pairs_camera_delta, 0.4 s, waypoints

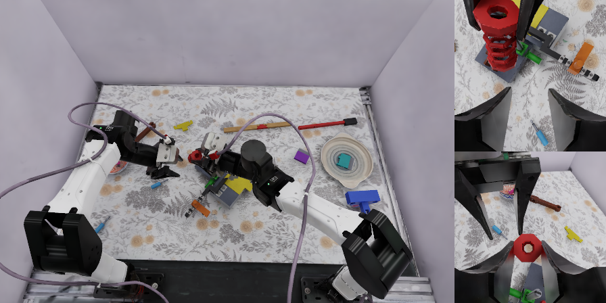R -85 12 753, -93 -26 27, 33 -91 26, 30. L -145 45 800, 84 25 49, -9 94 -33, 44. Camera 909, 0 -46 -89

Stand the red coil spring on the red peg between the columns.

R: position x=+35 y=-26 z=+46 rotation rx=-10.6 ry=+14.2 rz=+7.1 grip=-30 | L: position x=-3 y=-8 z=+12 rotation rx=-8.6 ry=-10.7 rz=-18.0 grip=+1
